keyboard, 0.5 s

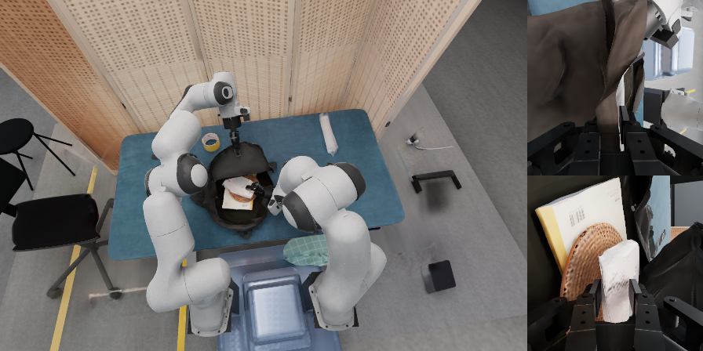R -88 1164 557, -80 46 39, -41 -89 21, 28. L -139 997 665, 14 73 -67, 6 -68 -73, 9. Camera 1225, -2 88 48, 100 2 0

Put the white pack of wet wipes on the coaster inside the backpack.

R> d23 f2 s10 k3 l6 z11 L> x8
